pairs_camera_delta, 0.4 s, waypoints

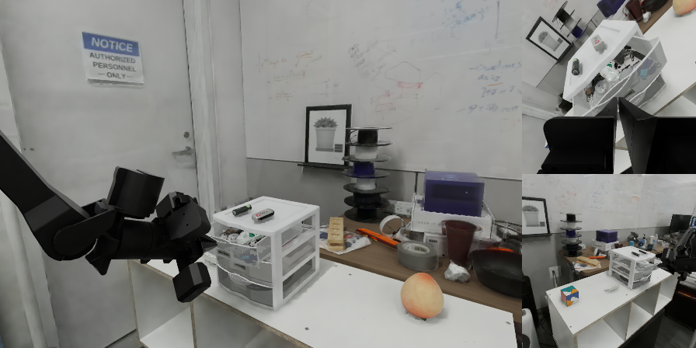R -96 136 544, 60 23 76, 39 75 -54, 2. Camera 390, -4 -98 -19

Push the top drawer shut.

position x=+14 y=-6 z=+17 rotation rx=+0.2 ry=+0.1 rz=-0.1 grip=+1
